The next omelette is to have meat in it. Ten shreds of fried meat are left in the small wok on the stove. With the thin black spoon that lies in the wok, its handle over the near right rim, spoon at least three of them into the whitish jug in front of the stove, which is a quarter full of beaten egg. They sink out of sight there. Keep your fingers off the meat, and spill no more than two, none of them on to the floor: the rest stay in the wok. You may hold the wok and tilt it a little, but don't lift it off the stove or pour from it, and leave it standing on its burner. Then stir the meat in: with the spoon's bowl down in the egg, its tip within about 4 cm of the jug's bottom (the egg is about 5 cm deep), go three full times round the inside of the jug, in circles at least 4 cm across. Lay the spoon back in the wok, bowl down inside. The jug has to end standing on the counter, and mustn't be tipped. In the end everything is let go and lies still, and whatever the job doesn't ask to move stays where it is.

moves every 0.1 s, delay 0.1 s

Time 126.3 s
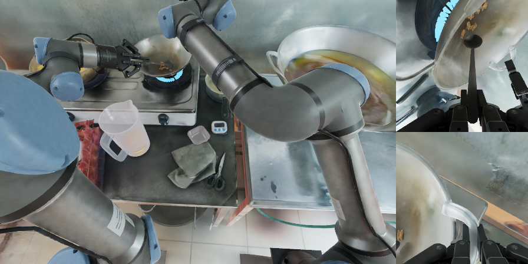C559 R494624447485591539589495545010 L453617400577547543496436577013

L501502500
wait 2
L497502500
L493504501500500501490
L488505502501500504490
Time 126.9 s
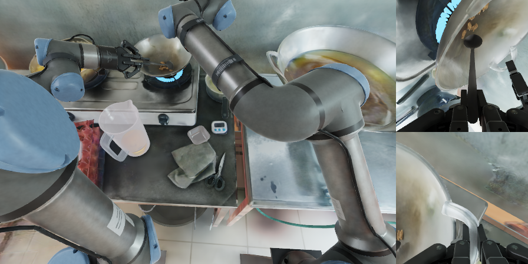C559 R494624447485591539589495545010 L453617400577547543496436577013

L485506504502500506490
L482505503504500509490
L481503502506499511490
L480502500509499513490
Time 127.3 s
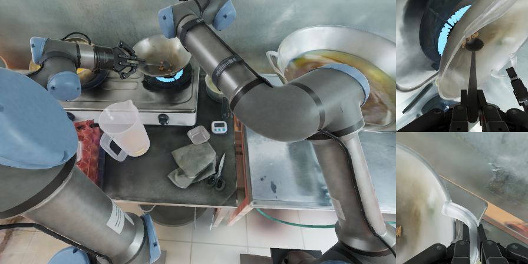C559 R494624447485591539589495545010 L448619401573551545501433574013

L481502500510499513490
R501501500 L483496500509501516490
R502502499500500502490 L486490501507501520490
R503502499501500503490 L489484501506502522490
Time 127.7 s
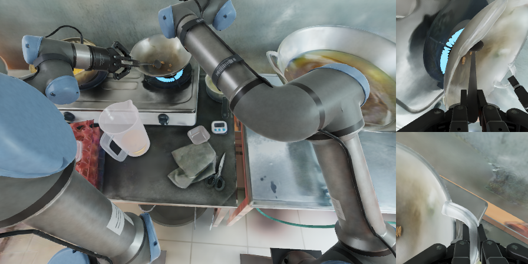C559 R494624447485591539589495545010 L441619401563558551514427567013

R504501499501500504490 L491484501507502523490
R505498499502500504490 L496488498510501523490
R506498499502500505490 L501492495513500524490
R506498499502500505490 L505496492514501523490
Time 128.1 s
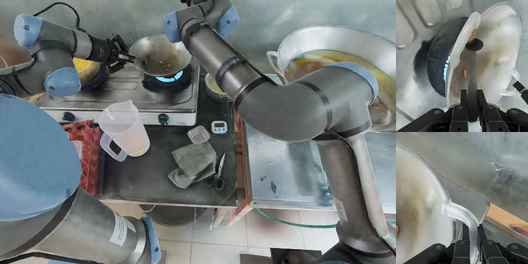C559 R495626446481590539589499546010 L438615401546569557537428559013

R506498500502500505490 L504497492514502524490
R505498500502500504490 L503497493514502524490
R506497499502500504490 L502497494514502524490
R506497499502501504490 L503496494514503524490
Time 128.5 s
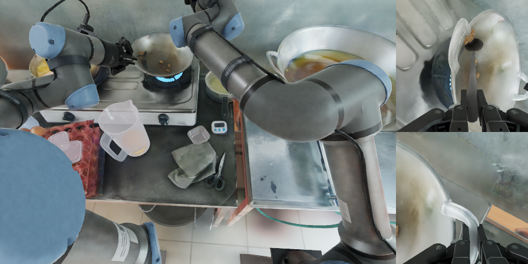C559 R496628446476588541589503546010 L440614399526568568559433545013

R506498499502501505490 L503496494513504524490
R506498500502501505490 L504495495509502517490
R506498500502500506490 L504495497504501510490
R506498500503500506490 L505496498502499505490
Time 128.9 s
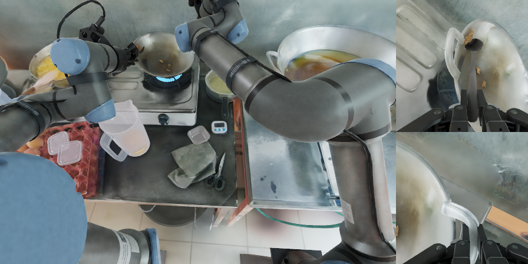C559 R497629446471586542589507546010 L441613397512563577576445534013

R506498499503500506490 L505496498502500506490
R504497500502500503490 L503496499502500504490
R503496500 L500498499
R502495501
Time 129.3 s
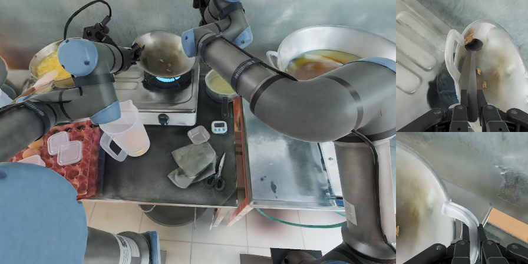C559 R498630445466583544588511546010 L443612396508562578579449533013

R502496501
R502496501
R502496501
R502497500
R502497500
R501497500
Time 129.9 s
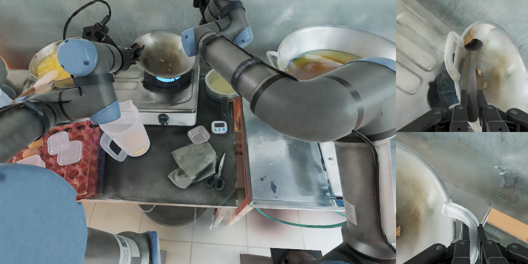C559 R499629445466583544588511546010 L443612396508562578579449533013

hold
hold
hold
hold
L501503499503500508490
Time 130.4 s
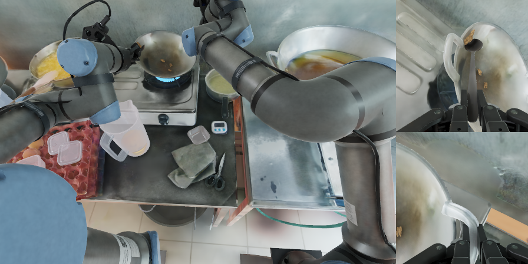C559 R499629445466583544588511546010 L443612396508562578579449532013

L502507498505501516490
L504511498504504531490
L504513499500507539490
L503513500498509545490
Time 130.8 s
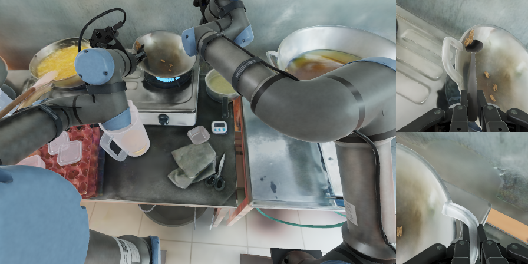C559 R499628445466583544588511546010 L443614396495559581591470528013

L500513500498509545490
L499510501498507538490
L499508501498505531490
L498506501498504525490
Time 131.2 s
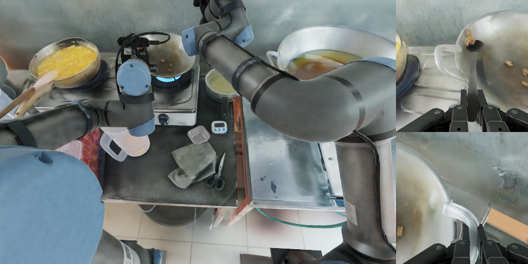C559 R499628445466583544588511546010 L444617396474552581596521518013

L497505501498504525490
L495499500499505512490
L493494498499507499490
L488485494500513485490
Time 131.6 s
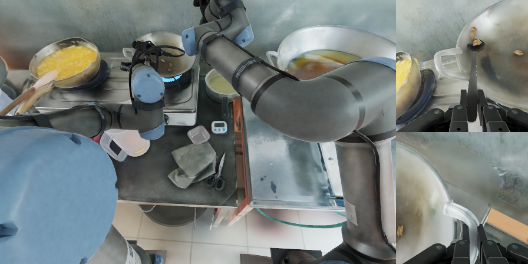C559 R499628445466583544588511546010 L443618396467546582589543511013

L485480491501517481490
R499500500 L479473477501520479490
R499500500499500498490 L475472466500520481490
R496498501498500495490 L473475450499518487490
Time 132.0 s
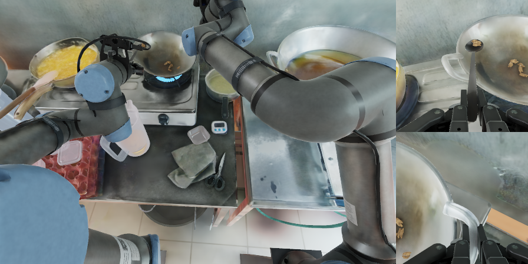C559 R499628445466583544588511546010 L436610390497550586597521491013

R494497502498500493490 L474481443499515492490
R492498502497500492490 L475486436498514497490
R492498501497500492490 L475487436498513499490
R491498502497500491490 L478491441498513501490
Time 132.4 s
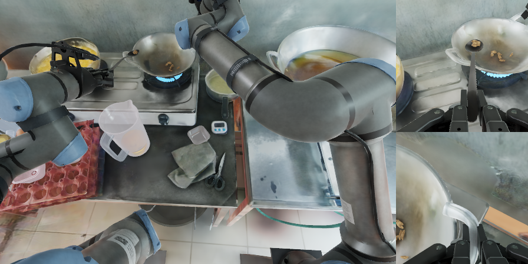C559 R497626446474587542589505545010 L426603369519552584595511471013

R491498502497500491490 L480493447499511501490
R492499502497500492490 L482497455499511500490
R494501501497500494490 L484499460499510500490
R495502500498499496490 L484501464500510500490
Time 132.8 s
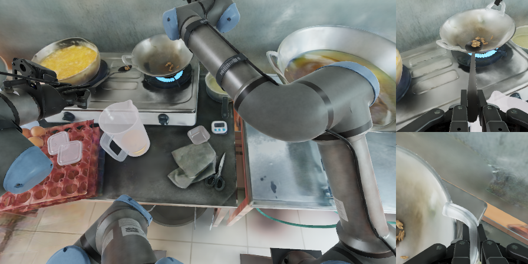C559 R495624447483590540589497545010 L419602349531554579590511457013

R496503500499499497490 L484503465500509500490
R497503499 L482507463500511500490
R498503499 L482510461500513500490
R498504499 L480516459500514500490
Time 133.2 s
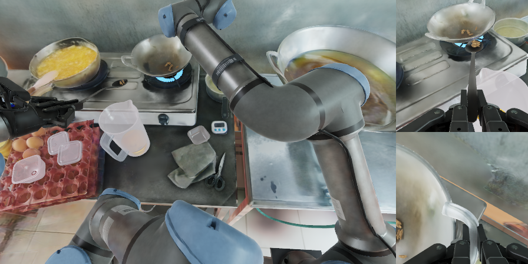C559 R494623447486591539589494546010 L413604335541554574583511446013

R498503499 L480519460500515500490
R498503499 L483518468500513500490
R499503500 L487515475501510500490
R500503500 L494508487500505499490
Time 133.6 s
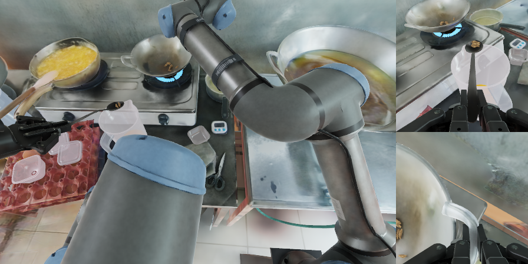C559 R494624447486591539589494546010 L406610322553554565573511432013

L497503495
hold
hold
hold
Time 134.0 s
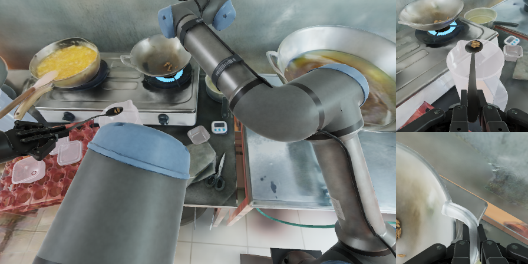C559 R494624447486591539589494546010 L405612320555554564570511430013

hold
R500500500500500500525 L504500501497498504490
R500500500500500500525 L508501502494497508490
R500500500500500500525 L517503505488494515490
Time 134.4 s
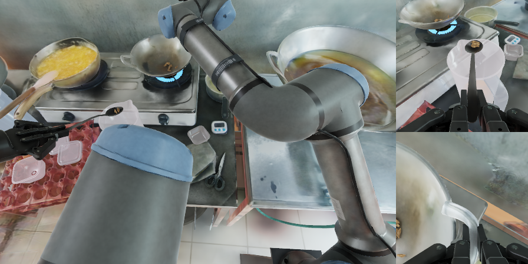C559 R494624447486591539589494546015 L406612320553556563571511431013

R500500500500500500516 L522505507484492518490
R503489494 L526505510479490521490
R506478489 L525506512478490520490
R515460477 L525508516476490520490
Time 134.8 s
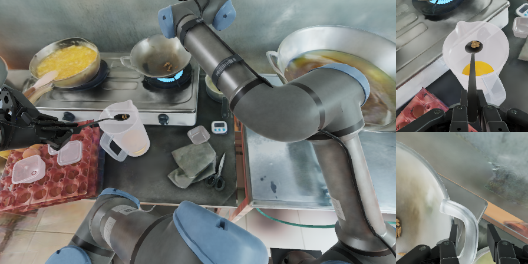C559 R495623446486591538589494546035 L413613323531579553575514435013

R522450469 L525511518476490519490
R531446460 L524514523475490518490
R536447458 L524517525474490517490
R539450456 L523524529473490516490
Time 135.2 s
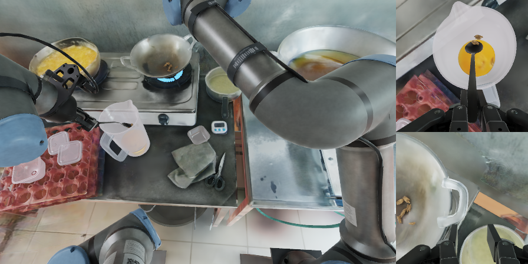C559 R503607434486591538589494546035 L422617330504596527580513441013

R540452456 L522528530473490516490
R539457458 L519529530476491514490
R538460460 L517527530478492512490
R531469469 L512520524484493508490
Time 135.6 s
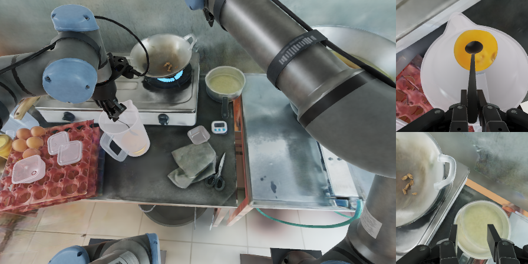C559 R517592418486591538589494546035 L430627341484599493584510447013

R525476475 L508514518489494505490
R513487487 L503506508495497502490
R506492494 L501503503
R501496500
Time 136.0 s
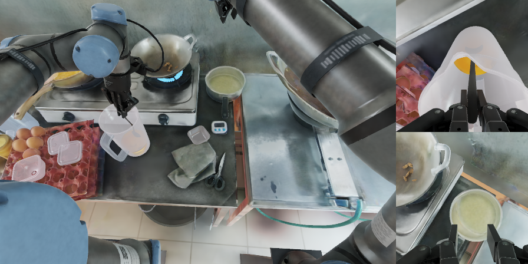C559 R524585410486591538589494546035 L433632347479596479587508452013

R501497500
R501497500
R501497500
R501497500
R500498500
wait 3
L493500501500500503490
L485500501501500505490
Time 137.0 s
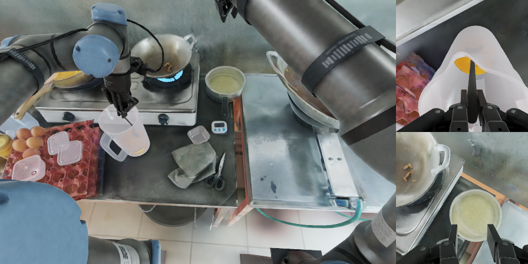C559 R525584410486591538589494546035 L433632347479596479587509451013

L481500496499500506490
L482499491498499505490
L488498485495500504490
L492498482495499502490
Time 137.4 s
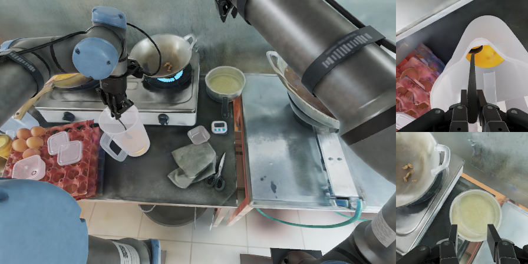C559 R525584410486591538589494546035 L427632345473593477586513451013

L500499481494500500490
L505499481495499498490
L513500486496500496490
L518499489497499494490
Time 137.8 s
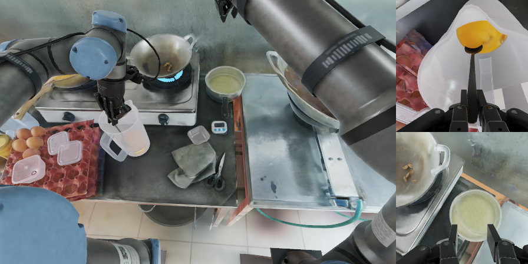C559 R525584410486591538589494546035 L427632339473591470586510450013

L521499498499500494490
L520498503501500493490
L517500511504500494490
L514500516505499495490
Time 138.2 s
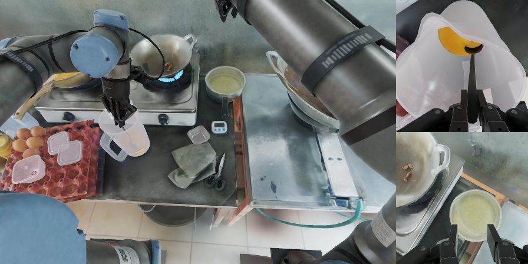C559 R525584410486591538589494546035 L433632338479593469587503450013

L507500520507499498490
L502500521507499500490
L493500518506500502490
L488500515505500504490
